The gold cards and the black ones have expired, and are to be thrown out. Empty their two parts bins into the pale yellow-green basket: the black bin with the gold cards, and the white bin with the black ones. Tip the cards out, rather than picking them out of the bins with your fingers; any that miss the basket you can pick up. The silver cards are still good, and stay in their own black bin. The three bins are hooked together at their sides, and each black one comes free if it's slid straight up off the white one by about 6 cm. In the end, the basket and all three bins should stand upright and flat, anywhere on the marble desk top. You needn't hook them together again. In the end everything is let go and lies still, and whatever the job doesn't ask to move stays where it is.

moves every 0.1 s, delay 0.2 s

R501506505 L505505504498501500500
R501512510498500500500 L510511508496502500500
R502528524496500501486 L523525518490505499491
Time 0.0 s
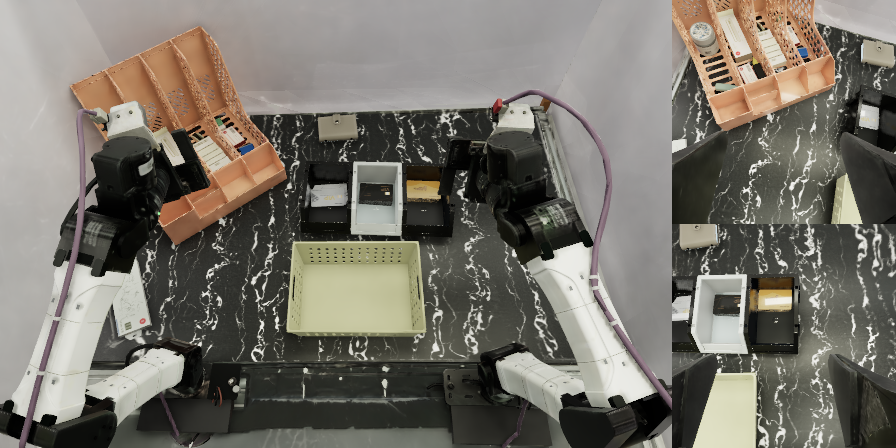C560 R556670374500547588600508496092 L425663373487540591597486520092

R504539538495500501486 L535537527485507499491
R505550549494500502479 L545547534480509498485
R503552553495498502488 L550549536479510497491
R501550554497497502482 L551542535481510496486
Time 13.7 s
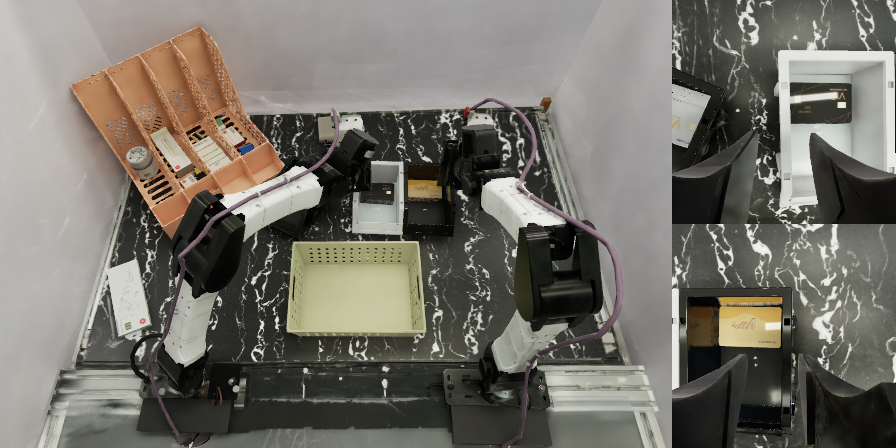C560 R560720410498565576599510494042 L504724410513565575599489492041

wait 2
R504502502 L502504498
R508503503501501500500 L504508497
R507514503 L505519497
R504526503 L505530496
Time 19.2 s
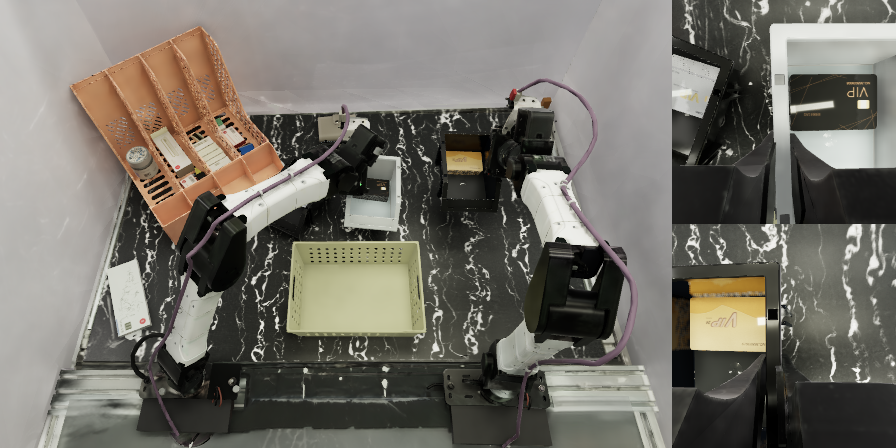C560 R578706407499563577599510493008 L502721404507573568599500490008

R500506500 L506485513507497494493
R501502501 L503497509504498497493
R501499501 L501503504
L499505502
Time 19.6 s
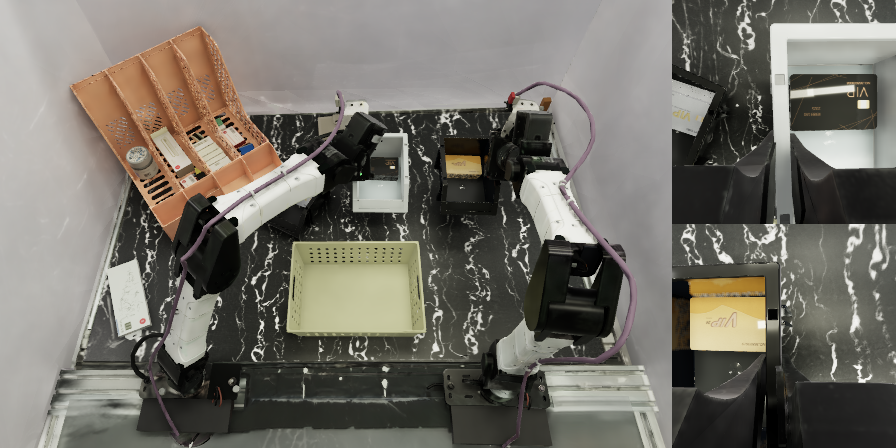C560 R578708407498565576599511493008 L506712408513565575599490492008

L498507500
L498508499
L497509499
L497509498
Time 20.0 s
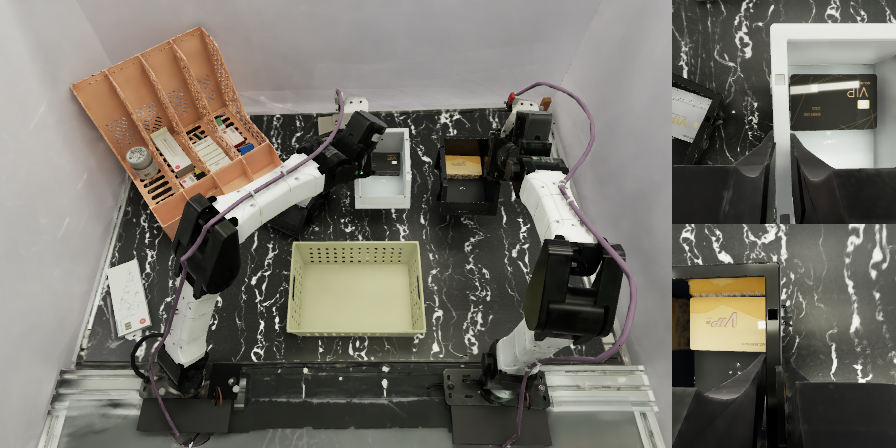C560 R578708407498565576599510493008 L507710409513563576599488493008

L497509498
L497507498
L498504499
L499503500
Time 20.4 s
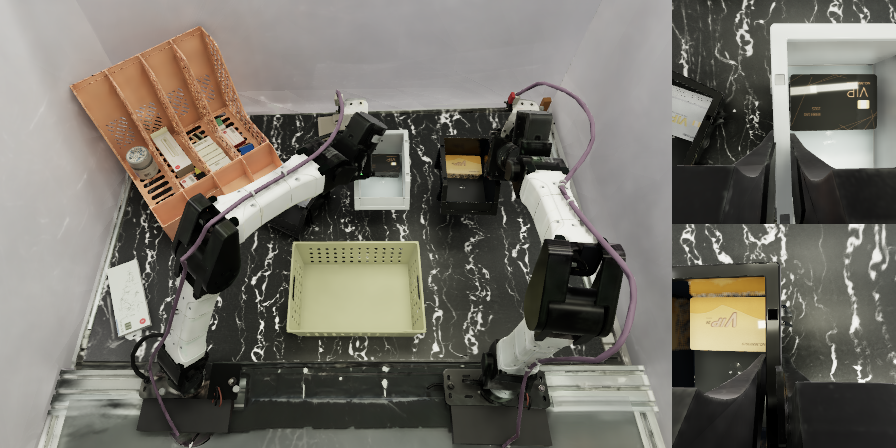C560 R578708407498565576599510493008 L506712409513564576599489493008

L500502500
L500502499
L500502499
L500502499
L500499495500504502493
L499497491500508504493
L498490481500517507493
L498477473501525509493
L501464467503531510493
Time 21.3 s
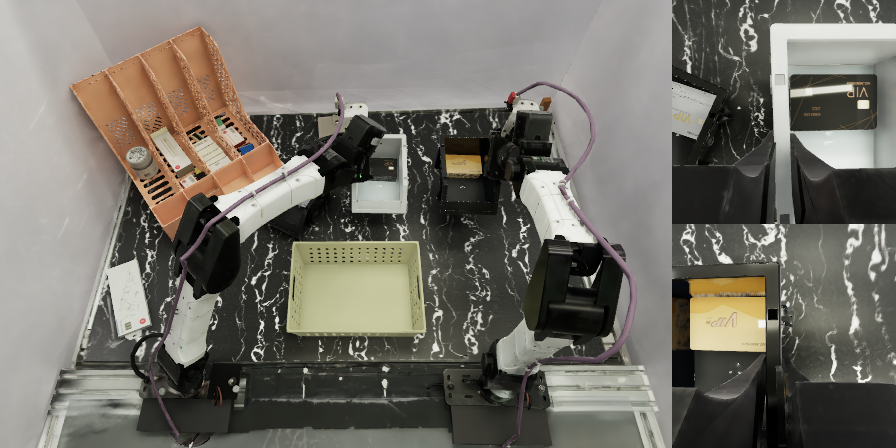C560 R578708407499565576599510493008 L505715408512566574599493491008

L502458466506535511493
L503463465507536515493
L504473462507537518493
L506479464509537520493
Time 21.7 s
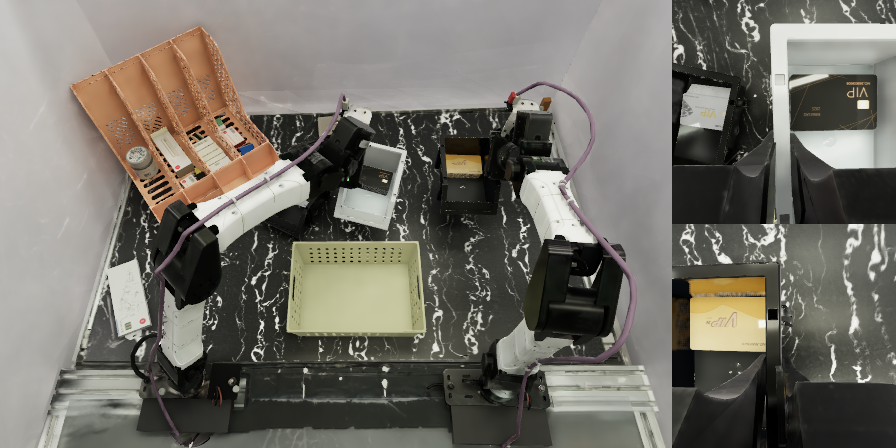C560 R578708407499565576599510493008 L501708401521566572595504469008

L503483464510536521493
L502481466513535521493
L503477469515535520493
L504475472518534518493
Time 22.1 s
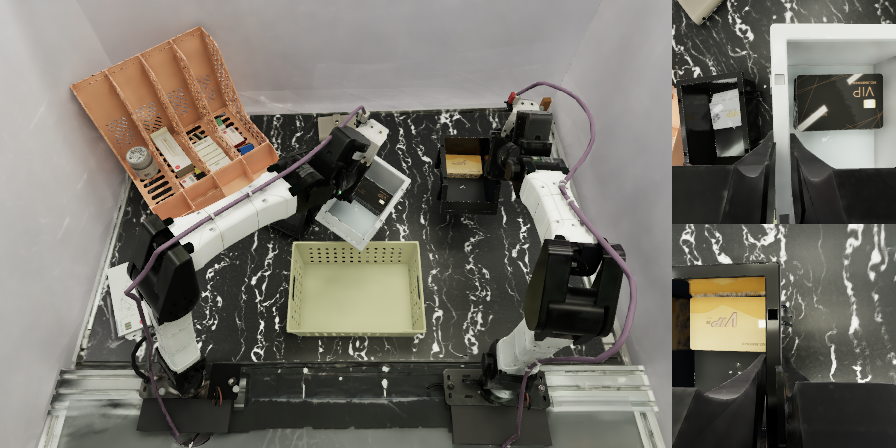C560 R578708407499565576599510493008 L500702391530566569578524442008

L505475475520534517493
L506477476522533516493
L507478478524532515493
L509479480526531513493
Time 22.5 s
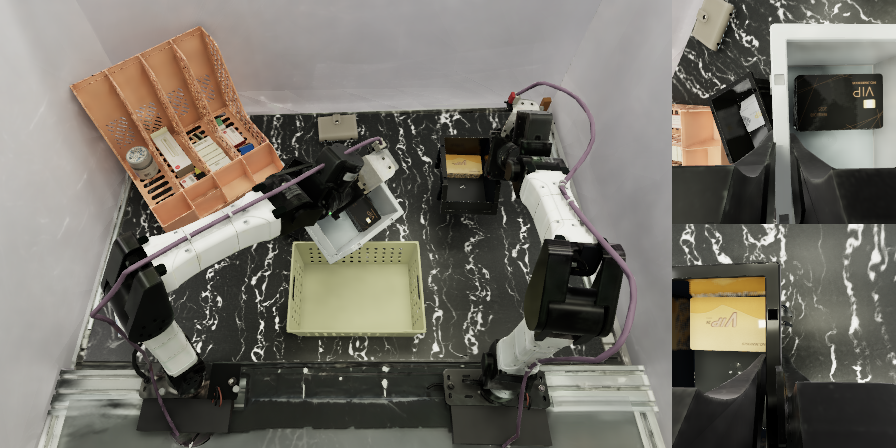C560 R578708407499565576599510493008 L497698383537563568551547428008

L509479481527531512493
L510479483529530510493
L511478484530530509493
L513480485532530507493
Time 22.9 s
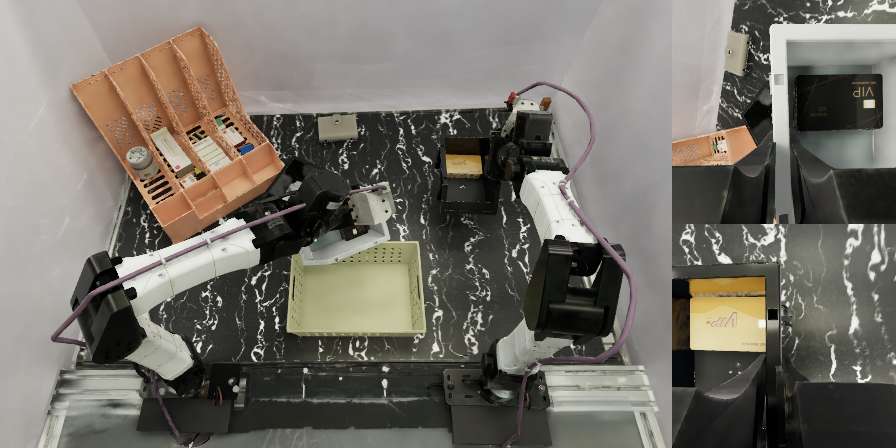C560 R578708407499565576599510493008 L495695376547556569523567430008

L515481486533530505493
L516485487534529503493
L517487487535529502493
L520486486536528500493
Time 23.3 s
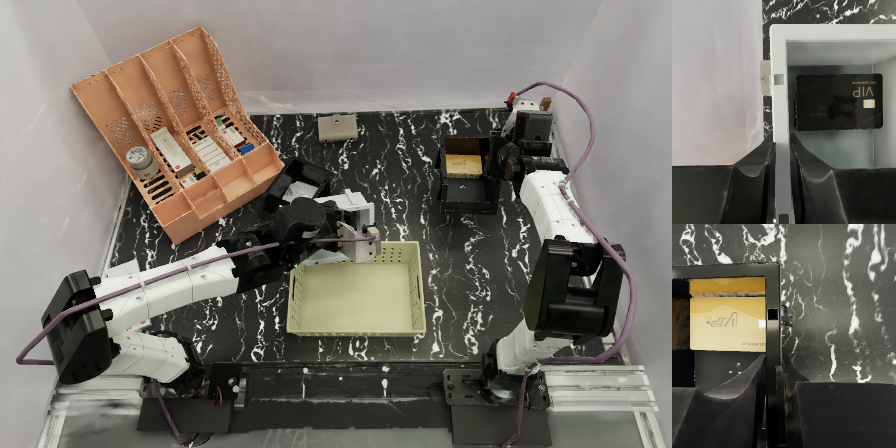C560 R578708407499565576599510493008 L494696372560543568496586449008

L521482485537528497493
L523473484535527494493
L523466482534526492493
L522461482532523490493
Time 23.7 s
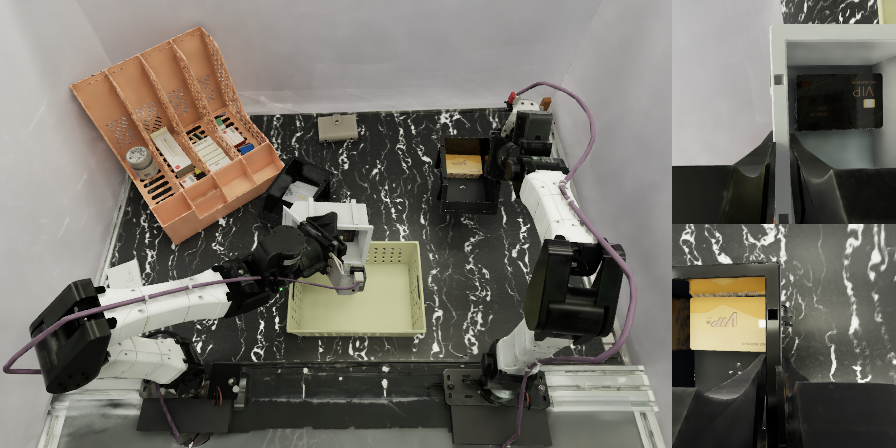C560 R578708407499565576599510493008 L495701368571532563483594471008

L519463481530522490493
L516469480528520490493
L514476480526519491493
L512480478525518492493
